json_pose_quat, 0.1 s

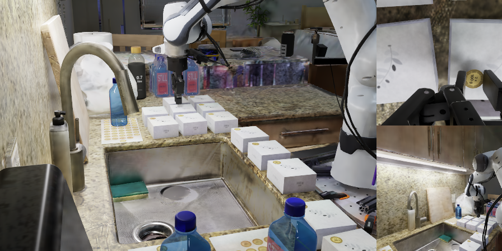R 317 -567 70, -3 -1 -100, 22 98 -1, 18. Camera 875 772 459, -39 -87 -32, -91 41 0
{"arm": {"position": [0.317, -0.567, 0.070], "rotation": [0.014, -0.108, -0.994, 0.005], "gripper": 0.018}}

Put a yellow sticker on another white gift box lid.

{"arm": {"position": [0.330, -0.576, 0.067], "rotation": [0.001, -0.101, -0.995, -0.003], "gripper": 0.008}}
